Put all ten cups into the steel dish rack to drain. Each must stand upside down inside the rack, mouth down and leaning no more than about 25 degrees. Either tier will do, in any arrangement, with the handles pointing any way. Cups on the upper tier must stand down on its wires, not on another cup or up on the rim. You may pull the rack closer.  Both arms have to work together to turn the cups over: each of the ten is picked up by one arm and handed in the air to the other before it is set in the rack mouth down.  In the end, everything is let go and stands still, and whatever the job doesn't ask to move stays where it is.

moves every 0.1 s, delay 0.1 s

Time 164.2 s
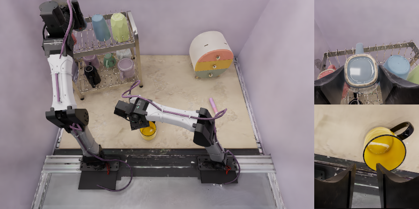C561 R479706335492593536597499524035 L412611426488505599599501512056

R490518502502497505500 L500544504482500498490
R491519501502497505500 L500557507479500498490
R491520501502497505500 L500563508478500498490
R492520501502497505500 L500558507481500498490
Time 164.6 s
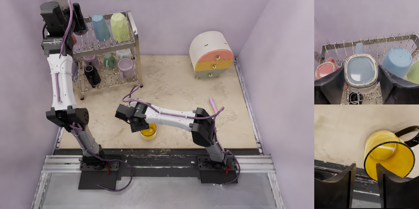C561 R479715335491593535597499526035 L412619426488516598599501512056

R491521501502498505500 L500553506483500499490
R494520500501498504500 L500548505485500499490
R496519500501498503500 L500543504487500499490
R498512499501499501500 L500534504490500499490
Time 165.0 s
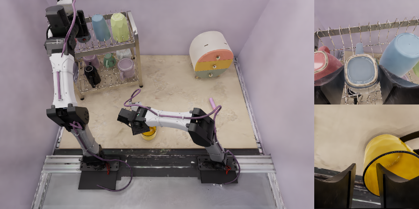C561 R479722334490593535596500527035 L412628426489526596599501512056

R500506499500499500500 L500527503491500500490
L500518502494500500490
L500515502495500500490
R499501499501499500465 L500515502495500500521
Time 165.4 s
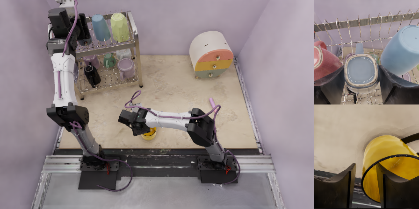C561 R480723334490593535596500527035 L412631427489529595599501511056

R499501499501499500465 L500515502495500500521
R499501500501499500477 L500515502495500500520
R500501500501499500493 L500515502495500500500
R500500500501499500493 L501512495495500500500
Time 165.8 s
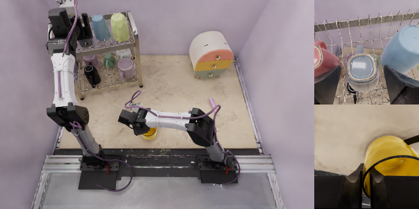C561 R479723334490593535596500528007 L412631427489529595599501511076

R500499500501499500493 L502510487495500500500
R503491500500500499493 L504506474495500500500
R506483499500500498493 L505500460495500500500
R507468499500500497493 L508487445497500499500
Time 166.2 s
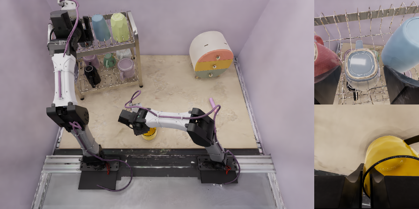C561 R479723334490593535596500528007 L412637424489535593599501511076

R508452498500500497493 L510477436500500497500
R502440503502497500493 L517471433500500491500
R499437506505495501493 L522469436500500484500
R499447514510488501493 L527476445498500477500
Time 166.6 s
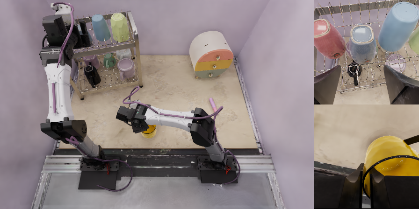C561 R478712335490593535595500530007 L415626406489532594599497512076

R497455520516481502493 L532483450495501472500
R497462530523473502493 L540498446488502467500
R494461536528467503493 L547508439482503462500
R493459542532464504493 L553518432476505459500
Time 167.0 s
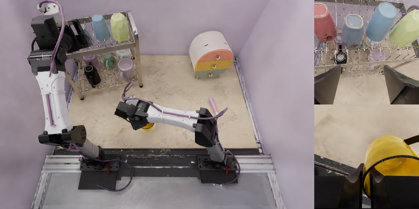C561 R478706338482589541586494551008 L422621394498538592595472514076

R491457546534463506493 L557523428474506458500
R491456549537465505493 L558525427473507458492
R490453549540466505493 L558525428473507459492
R486448545543468505493 L558528433473507460494
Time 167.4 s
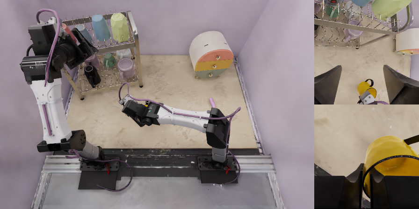C561 R480704346468580550565481573008 L434626379515551584582446518071

R484444542545470506493 L557529440474507461500
R483438540547473507493 L553531451476507465500
R483433538549474508493 L549529461479506469500
R484429536550476509493 L539524476485504478500
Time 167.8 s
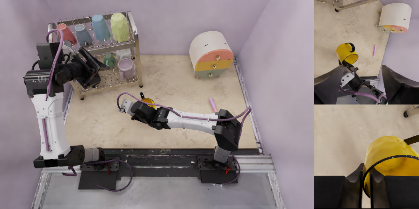C561 R480701354450563559533451580008 L450637361540561569559426532068

R485425533551477511493 L531519489491504485500
R484422530551476512493 L520511495495503492500
R483419525552475513493 L512507496496502495500
R483417521552475513493 L508502495497502497500
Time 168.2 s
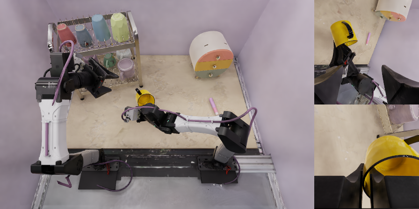C561 R481697361436542564512423563008 L456642358547562563552423536068

R483414517553474514493 L506502494497502497500
R484413513553474514493 L506502494498502498500
R485413510554473514493 L506502494498502498500
R487418508553474514493 L506502494498502498500
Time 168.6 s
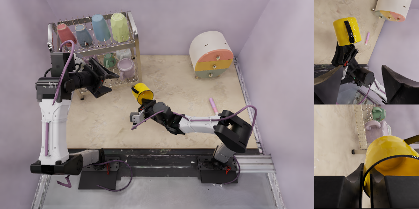C561 R480690367421521557499406533008 L456642358547561563551423537068

R488427506552474512493 L506502494498502498500
R490438504546477510493 L505502495498502498500
R491444501541479509493 L503502496
R494451500532484509493 L502501497
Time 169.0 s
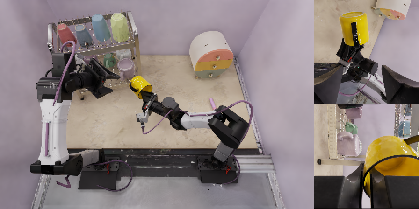C561 R479683372410504544496400500008 L458642358549561562551422537068

R495458500525487509493 L501501498
R495460499519491509493
R496460498515494510493
R496458497513495511493
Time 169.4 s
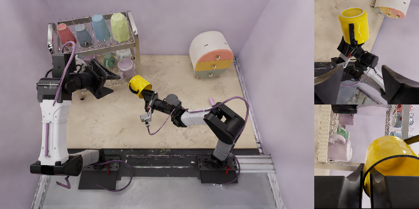C561 R479684373407502536494401489008 L458642357550561561550422537068

R496457497512496512493
R497457499512497512493
R497458499512498512493
R498460500511498511493
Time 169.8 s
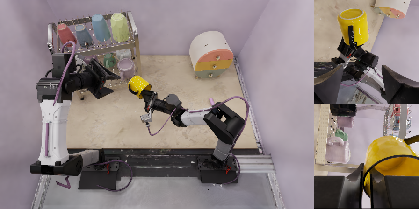C561 R478681372406499534496401486008 L458642357550561561550422537068

R499466500509499510493
R501476500506499507493
R502486500504500505493
R501494500
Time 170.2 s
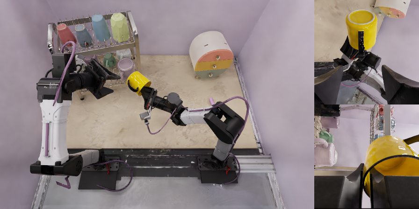C561 R477673373406489532504402479008 L458642357550561561550422537068

hold
hold
R500504501
R500504500
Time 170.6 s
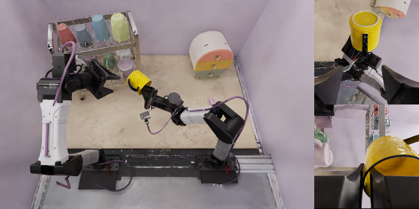C561 R477672373406487532506403478008 L458642357550562561550422537068

R500503500
R500503500
R500503500
R499503500
R500503500
R500503500
R500503500
R500503500
R500503500
R500503500
R500502500
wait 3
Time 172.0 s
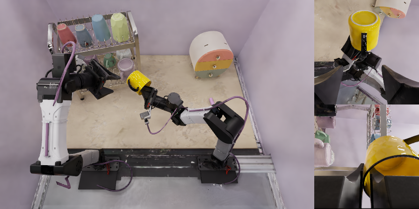C561 R477673373406488532505403478008 L458642357550562561550422537068

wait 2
L504500508503498500500
L508499517506496500500
L520508525508496500500
L529514532509496500500
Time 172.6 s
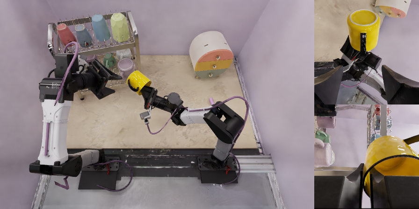C561 R477673373406488532505403478008 L461644359550561561551422537068

L532521533508497500500
L530521535507497500500
L520519531504496500500
L513518525501497501500
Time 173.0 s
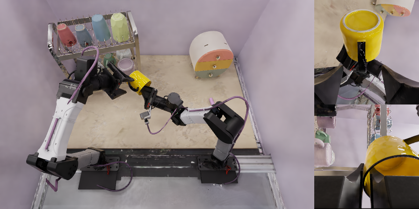C561 R477673373406488532505403478008 L472654364551561560553422534068

L506511518501497501500
L502505513502497500500
L500500509503498500500
L500499508503498500500
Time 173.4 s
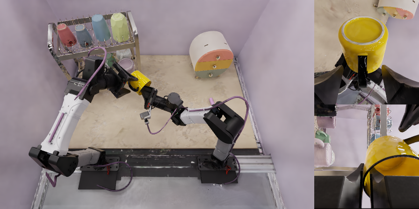C561 R477673373406488532505403478008 L473657367550563560553423536068

L499499507
L499499506
L500499505
L500500504
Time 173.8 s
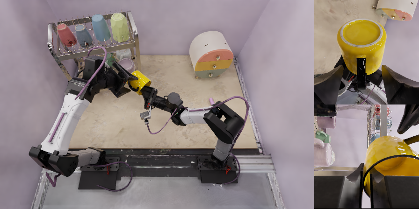C561 R477673373406488532505402478008 L473657368549562561553423535068

L500500502
hold
hold
hold
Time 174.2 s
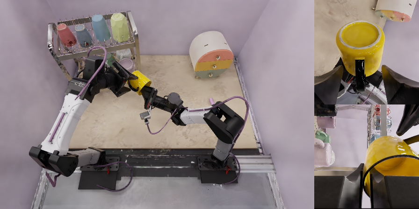C561 R477673373406488532505402478008 L473656368549561562552422535068

hold
L500501500499500500460
L500501500499500500460
L500501500499500500460
L500500500499500500470
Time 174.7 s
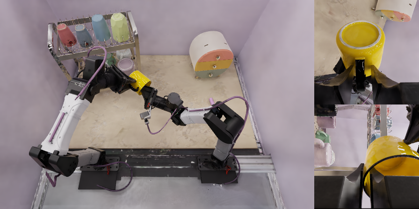C561 R477673373406488532505402479008 L473656368549561562552422535025

L500501500499500500475
L500500500500500500488
L500499500500500500487
L500499500500500500487
R499499498501500500529
R499497498501500500529
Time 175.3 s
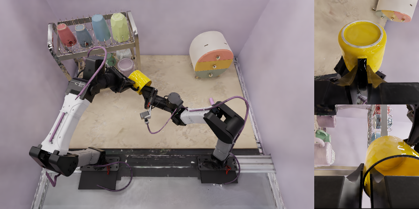C561 R478673373406488533505402479010 L473657368549561562552423536013

R506497494502500501526
R512502491 L501492500504502499490
R527506482 L494490505507502501490
R538509474 L487490512510502503490
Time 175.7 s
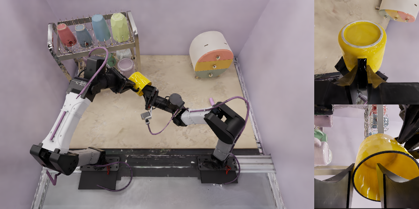C561 R480671371407485533507403477036 L473659368548564560553424538013

R539511473497499501500 L472492523518501512490
R535511477495499502500 L458495532525499519490
R527506486487497506500 L447500537533497527490
R522510492478496508500 L444502535538496532490
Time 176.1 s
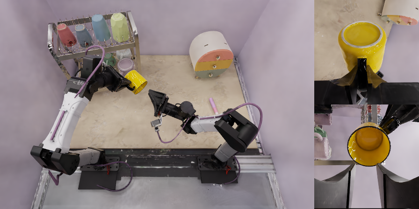C561 R492671361407482531511404476036 L464661374540562567563428529013

R521507499468494513500 L445499529541497535490
R522507501461492517500 L446491527545497536490
R522506504455491519500 L447484529547497536490
R522506506452491520500 L447481532548496536490
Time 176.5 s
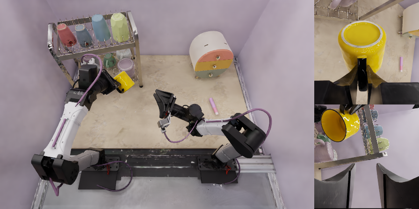C561 R500667361409473532529404500036 L450672377521552582584447512013

R521506507451490521500 L448480536548495536490
R520508508449490521500 L450479539548495536490
R518511509448490521500 L455478542544495532490
R517510510448490521500 L460475544540495528490
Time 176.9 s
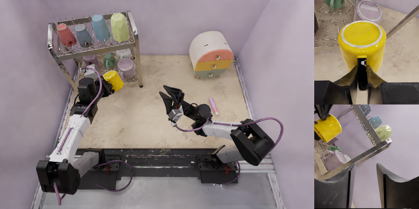C561 R507659362414463535549420535036 L437682384508533594596474501013

R516511512447490521500 L469471552535495523490
R516513516446491521500 L476471556531496518490
R516513518446491521500 L482472555526496514490
R516510519447492521500 L485474551523497511490
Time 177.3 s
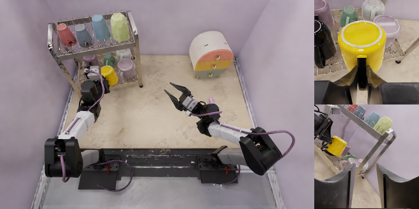C561 R514654362419458541559452565036 L431689398503520598600491499013

R515508519453494519500 L486473547521497509490
R513508518458495517500 L488469547521497508490
R509513517465497512500 L489469545520497506490
R506516517471498508500 L490473542519497505490
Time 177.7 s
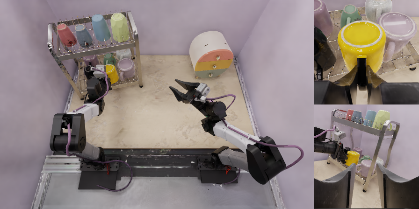C561 R519649363425456549560484578036 L430698409502520598600497498013

R503519515478500504500 L492481534515497504490
R501520514483501501500 L493488527511498503490
R500520514486502499500 L493480519511498502490
R500520514488502498500 L493469516513498502490
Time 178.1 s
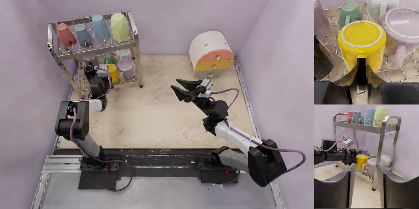C561 R520649364426457551559494581036 L429706415501522598600499499013

R500519514489502498500 L494462514514498502490
R500519514489502497500 L494462513514498502490
R500518512490502497500 L494462513514498502490
R499517510491502497500 L494462513514498502490
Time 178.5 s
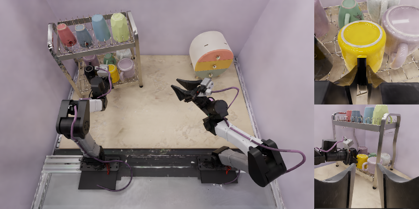C561 R521650365426459554560497580036 L429706415501521598600499499013

R498514507493501498500 L494464512513498502490
R498509505496500499500 L495471509511499501490
R498504502 L496481505507499501490
L497491501504499500490
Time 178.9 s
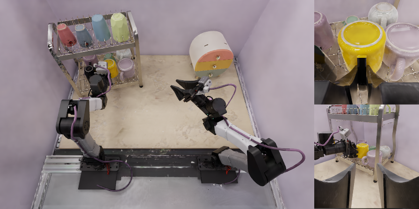C561 R520654367426464557561502579036 L428699418500512599600500500013

R500496498 L498496500
R500495497
R500495497
R500495497
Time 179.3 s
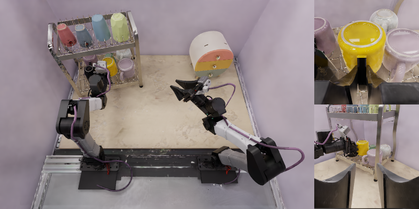C561 R520655368426465557561502579036 L428697419499509600600501501013

R500495498 L500501499
R501495498 L500501499
R500496498 L500501499
R500497498
R500498498
L501501499
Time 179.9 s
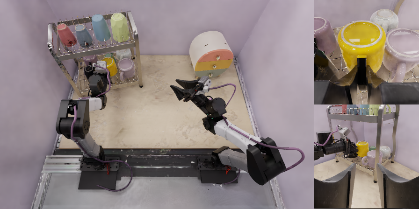C561 R520654367426463557561501580036 L427697419499509600600501501013

L501501499
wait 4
L500501499502501500490
L500501500505501501490
L500507499505501501490
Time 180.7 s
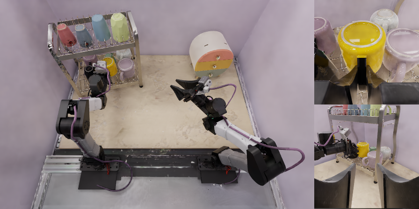C561 R520653367426463556560501580036 L427696419499508600600501501013

L500514499505500501490
L499526498
L499535498
L500535497
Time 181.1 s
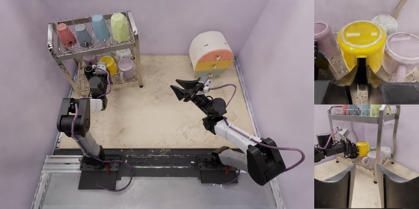C561 R520653367426463556560501580036 L427698419499504600600501501013

L500530497499501501490
L500526497499501501490
L500526497498501501490
L500524497
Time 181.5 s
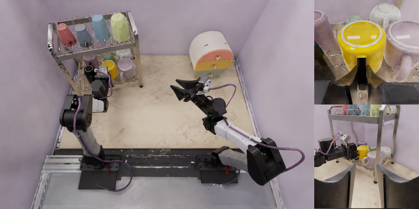C561 R520653367426463556560501580036 L427704419499504600600501501013

L499523496496500501490
L499520496496500501490
L499516496497500501490
L500516496497501501531
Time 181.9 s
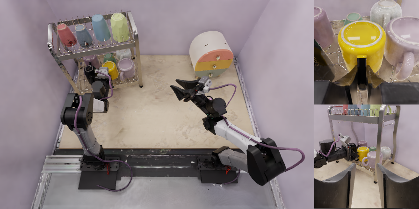C561 R520653367426463556560501580036 L427706419499505600600501501013

L500516496497501501531
L500515496497501501528
L499522495494500501500
L500525487493500501500
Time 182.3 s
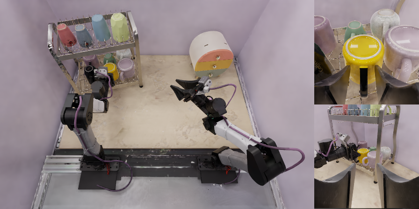C561 R520653367426463556560501580036 L427702419499499600600501501043

L500526478492501501500
L500529464490501501500
L500525454490500501500
L501516453490501501500
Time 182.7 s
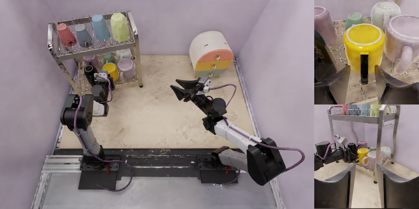C561 R520653367426463556560501580036 L427707411499504600600501501043

L502511455490501501500
L503506453486500501500
L504509446481500501500
L506496438479500501500
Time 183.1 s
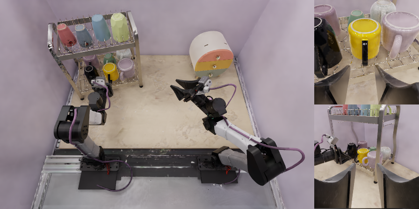C561 R520653367426463556560501580036 L427699398499503600600501501043

L507487434479499501500
L509481432480499501500
L510484433479500500500
L508487443480500500500
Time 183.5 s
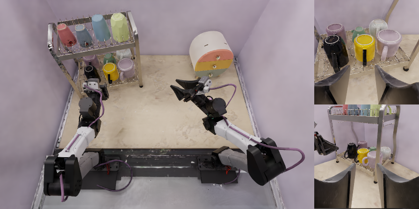C561 R520653367426463556560501580036 L429674379498495600600501502043

L507484452483500500500
L507497467484500500500
L508510480485501500500
L505525491484501500500
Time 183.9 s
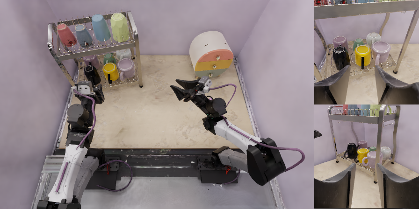C561 R520653367426463556560501580036 L431656366499490600600500501043

L503530496485500500500
L502526499487500500500
L503523500488500500500
L504520500489501500500
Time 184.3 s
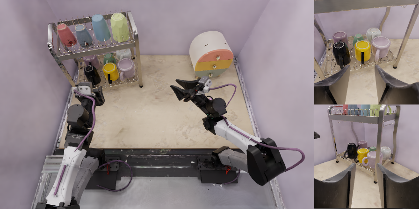C561 R520653367426463556560501580036 L431659365498494600600501502043

L504519500490501500500
L503518500491501500500
L502518501492500500500
L501515500493500500500
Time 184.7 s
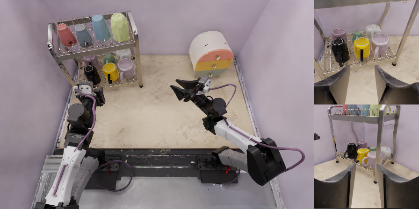C561 R520653367426463556560501580036 L432662365499500600600500501043

L501509500496500500500
L500503499
L499498500
L500496500
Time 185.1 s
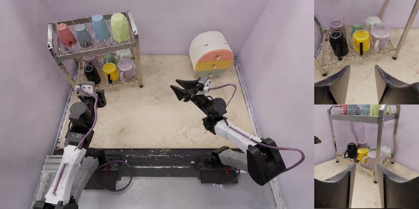C561 R520654367426463556560501580036 L432665365499505600600500501043

L500496500
L500496500
L500496500
L500497500
L500497500
L500497500
L500497500
L500497500
L500497500
L500498500
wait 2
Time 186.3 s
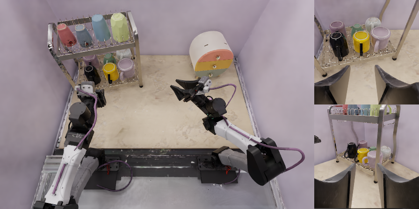C561 R520654367426463556560501580036 L432664365499504600600500501043

hold
hold
hold
hold
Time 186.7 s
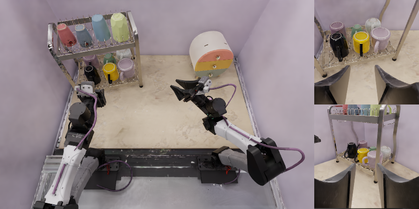C561 R520654367426463556560501580036 L432664365499503600600500501043

hold
hold
hold
hold
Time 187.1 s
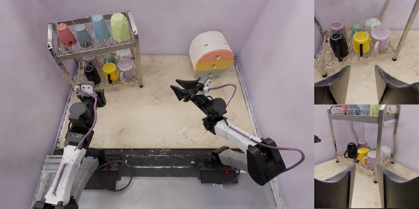C561 R520654367426463556560501580036 L432664365499503600600500501043

hold
hold
hold
hold
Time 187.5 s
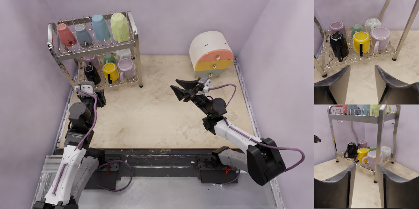C561 R520654367426463556560501580036 L432664365499503600600500501043

done
